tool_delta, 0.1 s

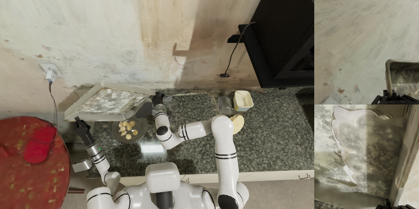R -11 824 528, -11 46 88, 61 -67 42, 8. L -378 766 358, -43 -57 70, 83 -56 5, 8. Camera 1071, -1 87 49, 100 1 0

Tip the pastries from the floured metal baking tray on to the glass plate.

R493499504502507502492 L505514487498504505492
